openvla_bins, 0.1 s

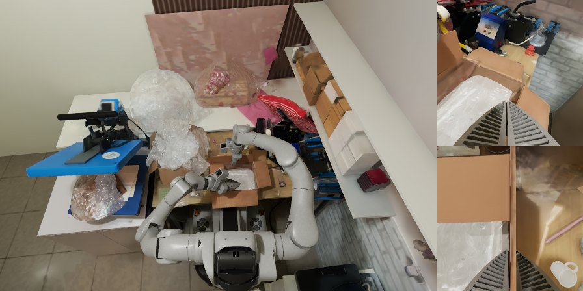R 87 114 1455, -8 56 82, -5 -83 56, 6. L 112 223 1307, 75 14 64, 42 65 -64, 0. Camera 1359, -3 -56 -83

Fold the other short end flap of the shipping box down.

128 128 128 128 128 128 0 133 127 128 126 127 129 0
